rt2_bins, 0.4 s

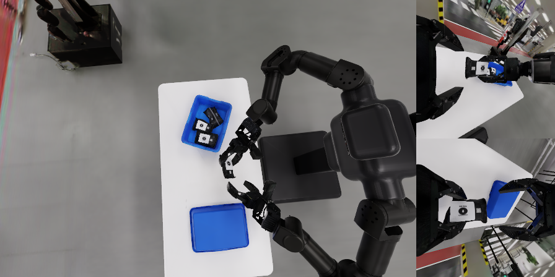R 460 -4 215, 47 56 -68, 82 1 58, 64. L 431 84 254, 44 -64 -63, -82 0 -57, 101. Camera 559 103 1282, -2 -23 -97, -100 8 0

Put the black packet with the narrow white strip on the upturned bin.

0 128 128 127 128 128 128 148 134 117 118 128 128 128 8
